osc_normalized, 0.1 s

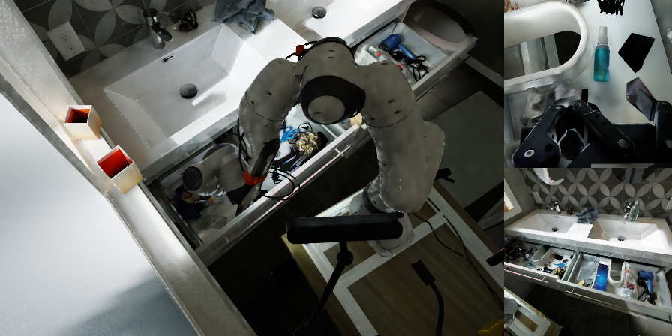R 328 337 -168, 12 -42 -90, -99 4 -15, 63. Camera -138 545 972, 39 -23 -89, -50 -87 1

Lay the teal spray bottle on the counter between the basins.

[0.000, 0.000, 0.000, 0.000, 0.000, 0.000, -0.45]
